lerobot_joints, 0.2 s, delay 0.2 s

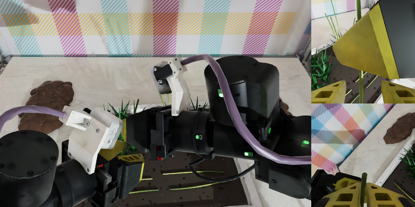R joints 53 69 53 -3 -16 33, 212 40 272, 35 88 -32, 66 -47 -58, 4. L joints -64 50 38 -10 -18 -15, 188 42 230, 66 -65 -38, -65 -74 14, 39. Camera -30 -1 585, 68 -1 -73, -1 -100 0
{"right_j1.pos": 52.6, "right_j2.pos": 69.1, "right_j3.pos": 52.8, "right_j4.pos": -2.7, "right_j5.pos": -15.6, "right_j6.pos": 32.9, "right_grip.pos": 4, "left_j1.pos": -64.0, "left_j2.pos": 50.1, "left_j3.pos": 37.5, "left_j4.pos": -10.4, "left_j5.pos": -18.3, "left_j6.pos": -15.4, "left_grip.pos": 42}

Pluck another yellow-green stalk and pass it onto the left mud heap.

{"right_j1.pos": 52.6, "right_j2.pos": 69.1, "right_j3.pos": 52.8, "right_j4.pos": -2.7, "right_j5.pos": -15.6, "right_j6.pos": 32.9, "right_grip.pos": 0, "left_j1.pos": -63.1, "left_j2.pos": 49.8, "left_j3.pos": 35.4, "left_j4.pos": -9.3, "left_j5.pos": -16.4, "left_j6.pos": -13.5, "left_grip.pos": 43}
